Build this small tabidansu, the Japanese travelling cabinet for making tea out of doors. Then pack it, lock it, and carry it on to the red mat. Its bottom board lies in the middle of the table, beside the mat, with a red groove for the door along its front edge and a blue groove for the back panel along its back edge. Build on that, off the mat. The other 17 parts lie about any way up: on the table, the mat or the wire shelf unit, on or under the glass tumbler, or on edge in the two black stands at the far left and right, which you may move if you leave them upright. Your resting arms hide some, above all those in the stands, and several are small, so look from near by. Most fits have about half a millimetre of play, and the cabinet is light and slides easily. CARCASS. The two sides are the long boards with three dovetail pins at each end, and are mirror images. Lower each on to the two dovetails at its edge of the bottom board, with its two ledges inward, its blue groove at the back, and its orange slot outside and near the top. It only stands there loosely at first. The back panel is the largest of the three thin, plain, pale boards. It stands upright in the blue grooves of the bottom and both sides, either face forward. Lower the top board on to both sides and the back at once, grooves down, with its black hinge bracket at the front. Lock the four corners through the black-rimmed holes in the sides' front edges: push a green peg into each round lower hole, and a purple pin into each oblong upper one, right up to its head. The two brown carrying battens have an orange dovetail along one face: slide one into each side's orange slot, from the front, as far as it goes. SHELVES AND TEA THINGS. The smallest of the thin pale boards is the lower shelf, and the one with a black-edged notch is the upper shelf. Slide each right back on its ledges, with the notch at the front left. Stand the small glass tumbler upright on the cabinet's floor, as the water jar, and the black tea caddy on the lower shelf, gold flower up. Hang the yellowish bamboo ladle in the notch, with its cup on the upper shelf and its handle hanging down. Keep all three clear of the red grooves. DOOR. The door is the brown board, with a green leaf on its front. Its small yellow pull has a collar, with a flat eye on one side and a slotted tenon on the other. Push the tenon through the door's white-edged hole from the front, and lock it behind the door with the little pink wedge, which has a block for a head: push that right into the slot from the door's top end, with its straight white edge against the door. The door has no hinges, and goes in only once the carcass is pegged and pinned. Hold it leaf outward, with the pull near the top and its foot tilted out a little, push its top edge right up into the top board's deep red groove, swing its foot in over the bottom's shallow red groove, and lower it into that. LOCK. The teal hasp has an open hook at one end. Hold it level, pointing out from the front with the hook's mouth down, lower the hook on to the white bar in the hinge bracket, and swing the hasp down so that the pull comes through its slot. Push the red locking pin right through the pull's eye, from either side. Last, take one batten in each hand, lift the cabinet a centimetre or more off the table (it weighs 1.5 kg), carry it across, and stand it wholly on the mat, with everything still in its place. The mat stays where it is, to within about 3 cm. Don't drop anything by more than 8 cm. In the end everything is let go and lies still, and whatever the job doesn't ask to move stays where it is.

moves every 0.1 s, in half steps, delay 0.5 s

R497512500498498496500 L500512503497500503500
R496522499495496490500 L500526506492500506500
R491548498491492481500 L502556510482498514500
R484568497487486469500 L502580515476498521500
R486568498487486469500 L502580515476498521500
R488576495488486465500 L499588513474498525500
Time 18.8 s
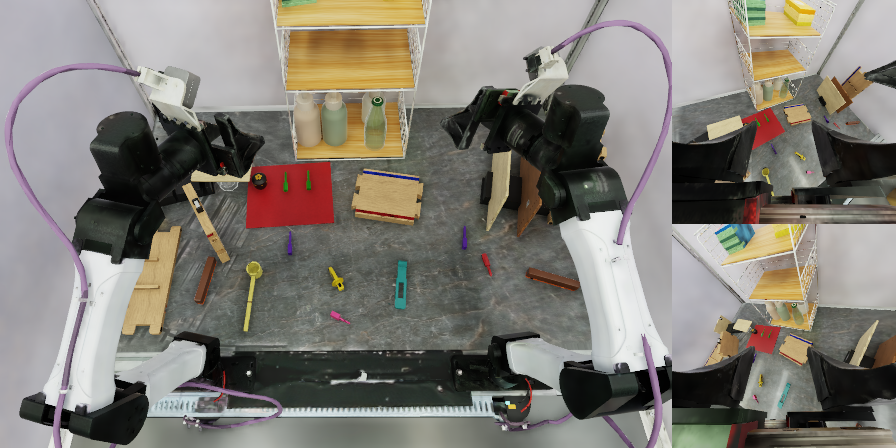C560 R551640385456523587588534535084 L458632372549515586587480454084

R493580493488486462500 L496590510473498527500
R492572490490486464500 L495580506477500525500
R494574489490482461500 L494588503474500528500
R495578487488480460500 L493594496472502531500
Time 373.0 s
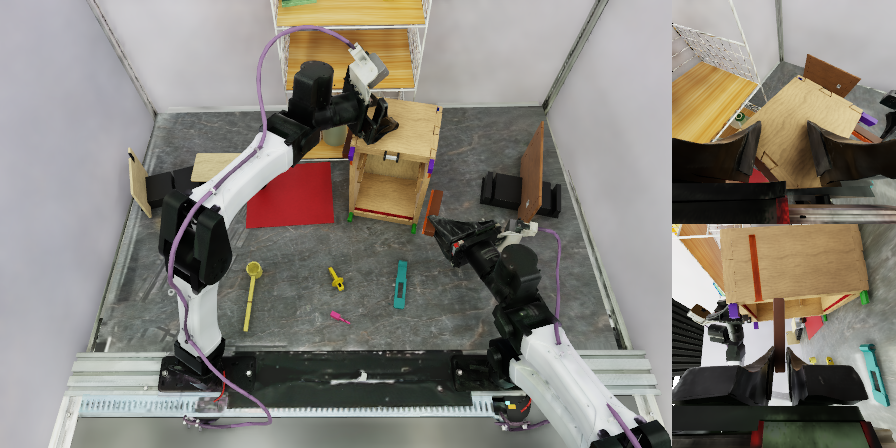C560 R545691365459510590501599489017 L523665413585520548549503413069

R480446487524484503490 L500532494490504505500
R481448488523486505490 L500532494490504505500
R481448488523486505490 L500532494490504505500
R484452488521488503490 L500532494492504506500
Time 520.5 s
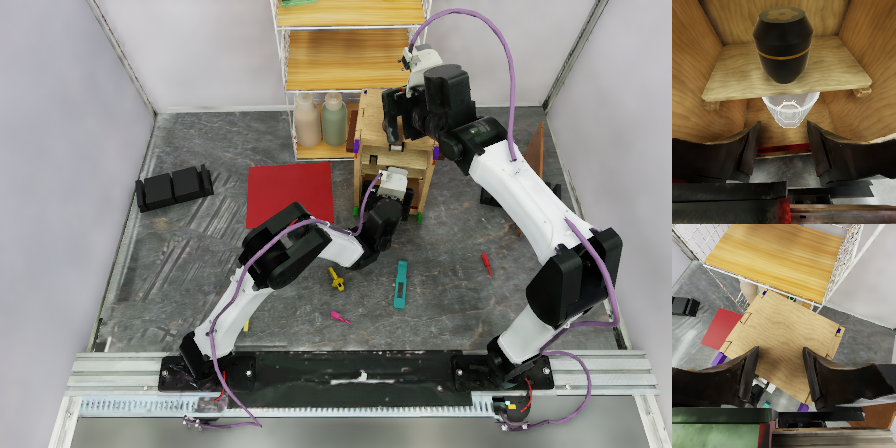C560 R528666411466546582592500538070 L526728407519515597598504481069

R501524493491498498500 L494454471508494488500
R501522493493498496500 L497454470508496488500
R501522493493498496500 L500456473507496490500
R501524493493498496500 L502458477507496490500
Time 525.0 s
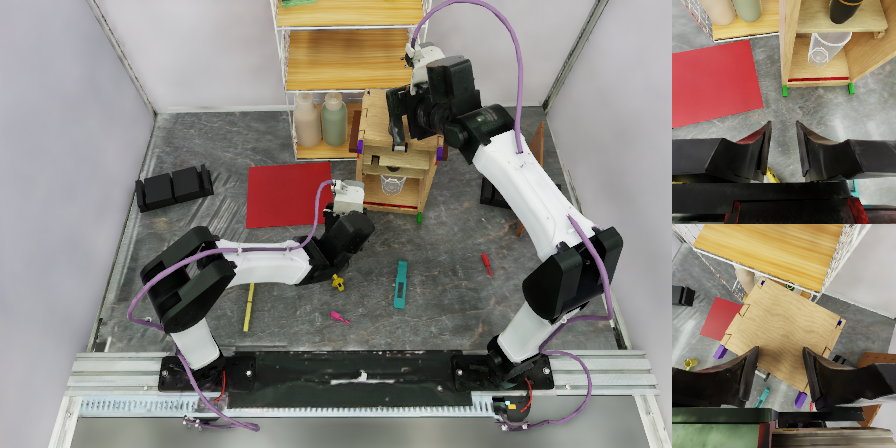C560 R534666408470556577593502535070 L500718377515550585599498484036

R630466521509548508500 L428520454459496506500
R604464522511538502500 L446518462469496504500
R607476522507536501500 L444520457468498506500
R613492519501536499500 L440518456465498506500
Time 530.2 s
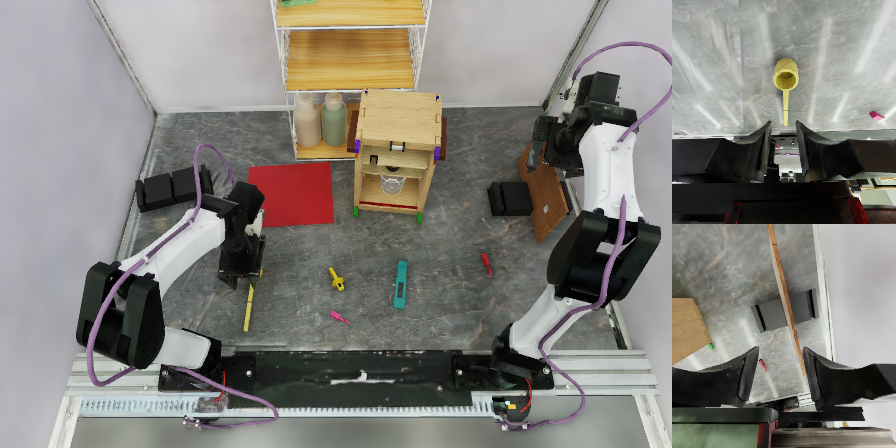C560 R609693396513588546597499476070 L445723343498600506600502493036

R498506496
R500506497
R499506499
hold
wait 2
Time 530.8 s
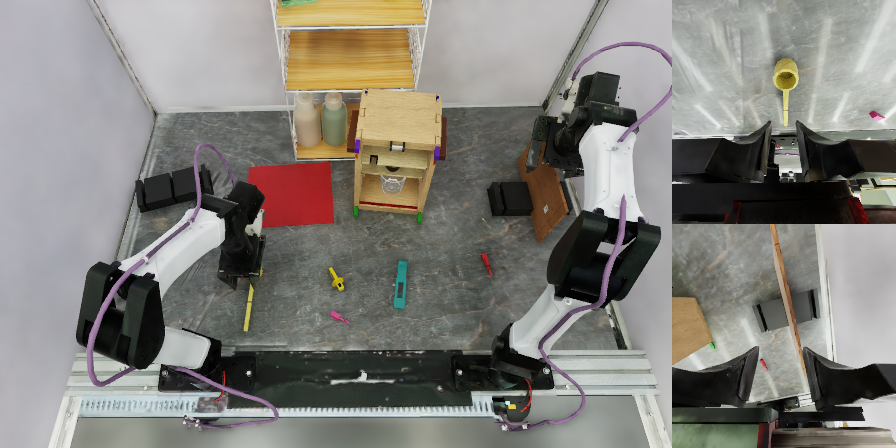C560 R609693396512588546597499476070 L445723343498600506600502493036

hold
L501506501
L501512501
L503526503
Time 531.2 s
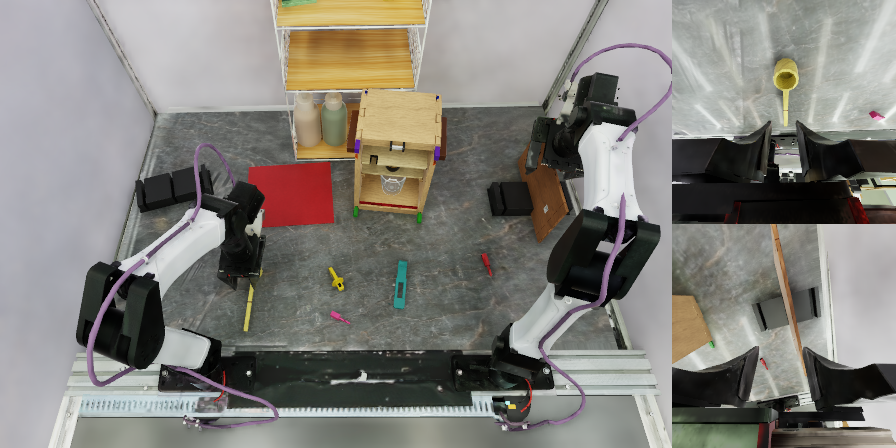C560 R609694395512588545597499476070 L445723343498600506600502493036

L503538500501498499500
L501548496
L500546494
L500538497
L500532500
L500528497
L500528494
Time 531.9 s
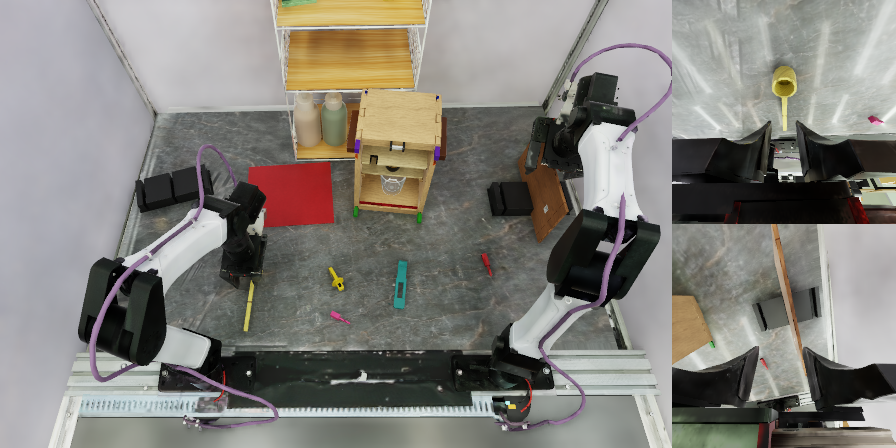C560 R609694395512588545597500476070 L446727344499600507600502494036

L500528492
L498526490
L497524492
L497518492
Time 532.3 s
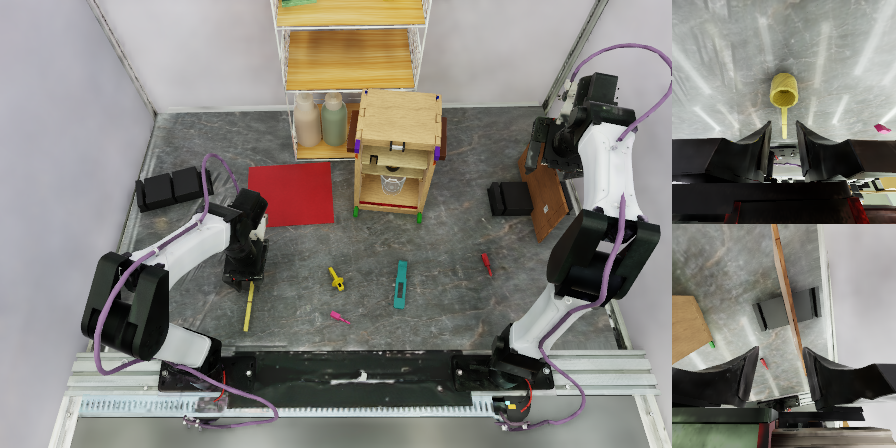C560 R609694395512588545597500476070 L446731345499600508600502494036

L498514490
L497510489
L496510486
L495510485
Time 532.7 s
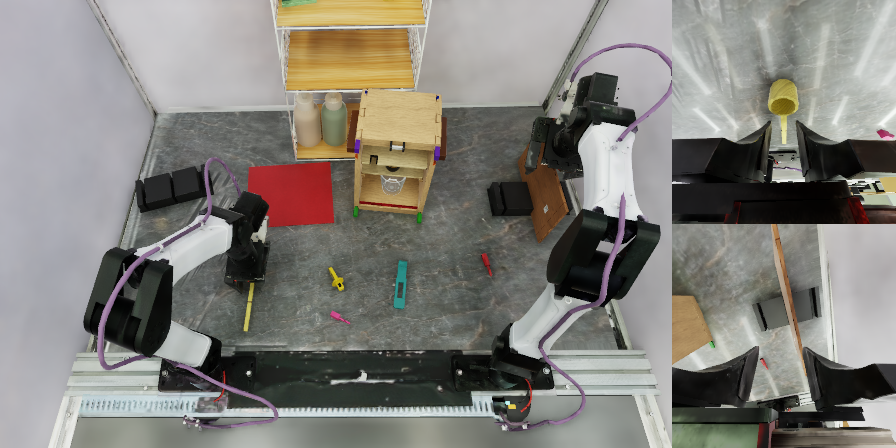C560 R609694395512588545597500476070 L446734345499600509600501494036

L495510485
L495508487
L500502494
hold
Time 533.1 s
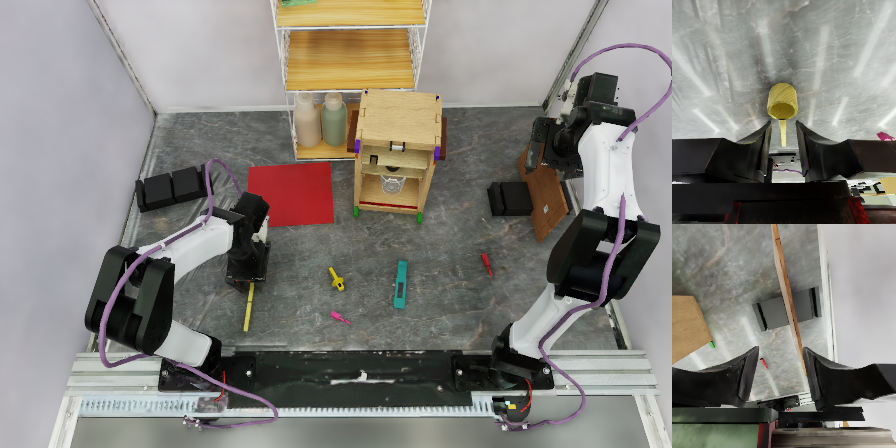C560 R609694395512588545597500476070 L447734346499600509600501494036

hold
hold
L500500500500498500464
L500500500500498500464
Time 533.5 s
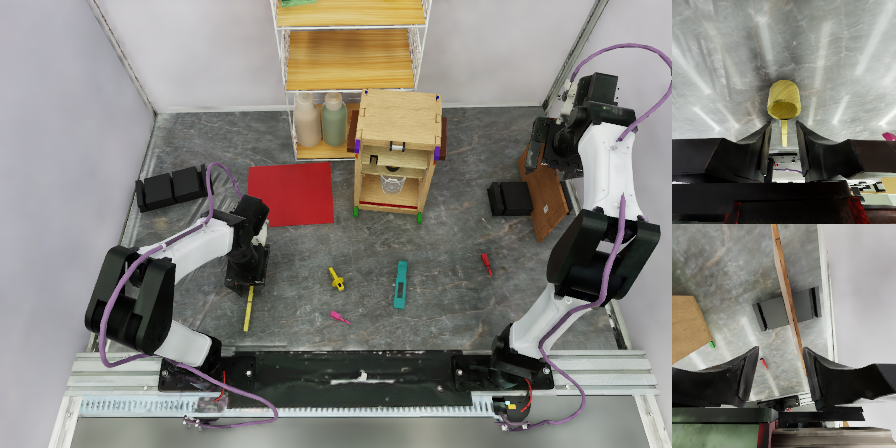C560 R609694395512588545597500476070 L446736344499600507600502494036

L500500500500498500478
L500500500500500500492
L500500500500500500492
L500500500500500500492
hold
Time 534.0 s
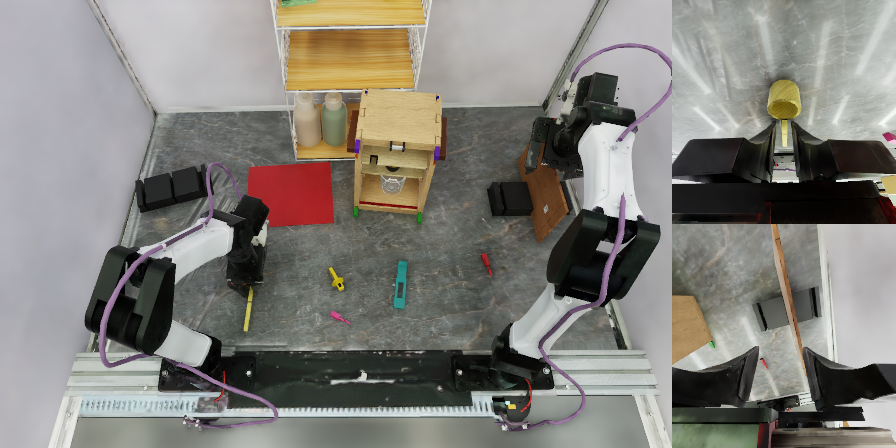C560 R609694395512588545597500476070 L446736344499600507600502494008

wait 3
L500492500
L500486500
L507466504501500499492
L515448508506500497492
L534426522515502489492
L553414534525502485492
L567422539529504480492
L576434542530504479492
L568450538526502480492
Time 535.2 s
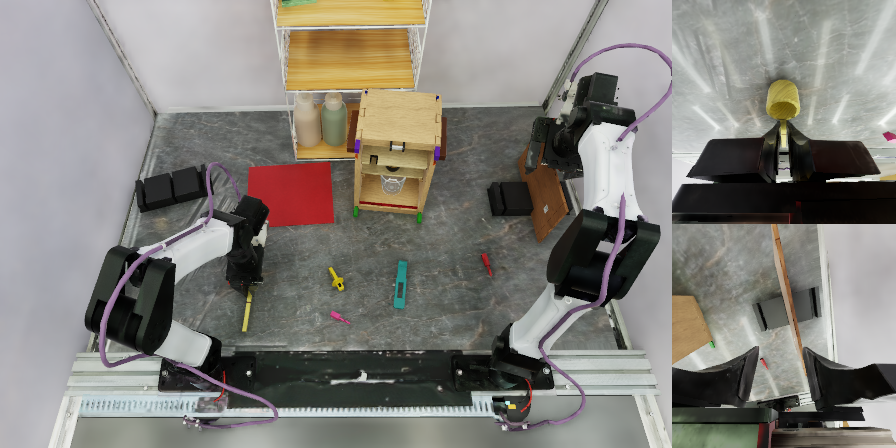C560 R609694395512588545597500476070 L446734343498600506600502494008

L576454547531502477492
L584450560537502474492
L585448564540502474492
L591442569544502472492
